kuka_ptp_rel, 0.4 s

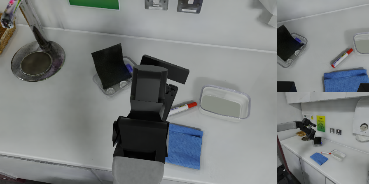R joints 5 87 85 -41 6 13, 401 27 236, 73 -4 -69, -14 -99 -9, 31. Camera 152 6 750, 49 11 -86, 21 -98 0

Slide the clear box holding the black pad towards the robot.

PTP_REL {A1 6.00, A2 15.93, A3 14.07, A4 -2.40, A5 9.45, A6 14.05}
GRIP(31.0)
